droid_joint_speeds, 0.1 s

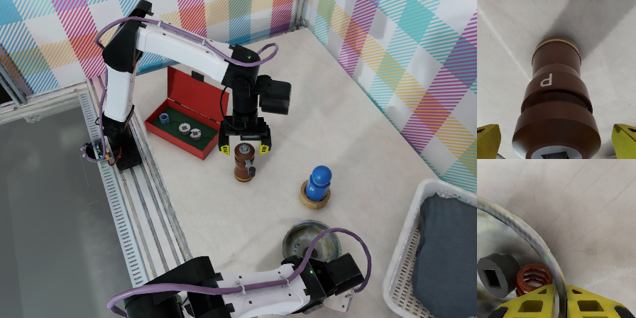R joints -2 83 39 -28 -19 46, 279 -264 38, 31 31 -90, -63 -64 -44, 5. L joints -37 110 92 -69 9 -102, 281 59 113, -7 -16 -98, 91 -42 1, 74. Camera 46 -413 865, 23 50 -83, 91 -42 0

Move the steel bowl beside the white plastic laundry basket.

[-0.01, 0.00, 0.00, 0.00, -0.02, -0.01, 0.75, 0.00, 0.00, 0.00, 0.00, 0.00, 0.00, 0.55]
